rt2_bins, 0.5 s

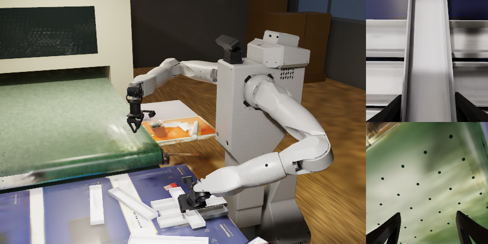R 525 -251 193, 0 0 -100, 47 88 0, 62. L 426 315 35, 2 -67 -74, -100 -3 0, 58. Base. Camera 883 1662 936, -29 -89 -34, -95 31 0

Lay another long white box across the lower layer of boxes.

0 128 128 128 128 128 128 82 126 127 144 128 130 129 76 128 128 128
